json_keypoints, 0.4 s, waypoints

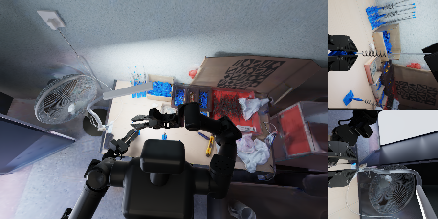R 265 169 267, -1 88 -47, 100 -4 -9, 23. L 254 179 95, 79 -51 -34, -54 -84 0, 8. Camera 37 -10 1157, 34 1 -94, 6 -100 1
{"right": {"points": [266.2, 62.6, 322.6, 243.6, 169.5, 268.6, 286.0, 168.0, 264.7]}, "left": {"points": [159.1, 240.0, 135.6, 246.4, 167.0, 95.1, 261.5, 190.3, 95.1]}}

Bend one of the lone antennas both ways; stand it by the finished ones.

{"right": {"points": [267.8, 63.3, 327.0, 245.4, 170.7, 273.6, 289.0, 169.3, 270.3]}, "left": {"points": [158.3, 242.3, 131.3, 247.4, 173.0, 89.5, 258.3, 189.8, 89.5]}}
